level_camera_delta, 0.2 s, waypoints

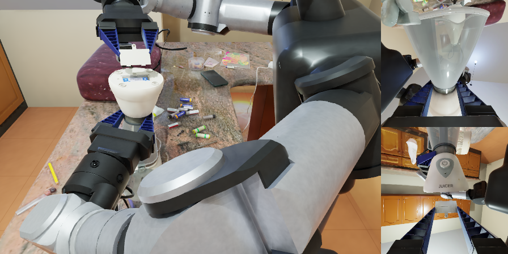R -111 196 520, 25 32 -91, 95 9 30, 56. L -115 324 502, 21 -7 97, -98 -7 21, 54. Camera 588, 0 59 81, 100 0 0

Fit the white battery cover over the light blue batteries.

R500505499495500499494 L500500500500500500459
